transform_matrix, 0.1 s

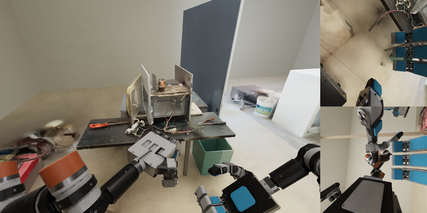R 432 -141 129, -12 77 63, 60 -45 66, 35, tips -99 -64 137, -99 -111 135, -73 -128 132, -46 -142 128. L 500 -22 87, 14 5 -99, 99 -4 13, 43, tips -101 64 137, -103 121 138, -75 135 136, -44 143 128. Base. Camera 117 0 526, 90 1 -43, 1 -100 1
right matrix: -0.793 0.598 -0.118 0.432 -0.453 -0.448 0.771 -0.141 0.408 0.664 0.626 0.129; gripper: 0.035; thumb: -0.099 -0.064 0.137; index: -0.099 -0.111 0.135; middle: -0.073 -0.128 0.132; ring: -0.046 -0.142 0.128
left matrix: 0.037 0.990 0.135 0.500 0.998 -0.044 0.048 -0.022 0.054 0.133 -0.990 0.087; gripper: 0.043; thumb: -0.101 0.064 0.137; index: -0.103 0.121 0.138; middle: -0.075 0.135 0.136; ring: -0.044 0.143 0.128
base: 0.000 0.000 0.000

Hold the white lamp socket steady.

right matrix: -0.793 0.598 -0.117 0.432 -0.452 -0.448 0.771 -0.141 0.409 0.665 0.626 0.129; gripper: 0.036; middle: -0.073 -0.127 0.132
left gripper: 0.044; index: -0.102 0.120 0.137; middle: -0.074 0.134 0.135
base: 0.006 -0.007 0.008
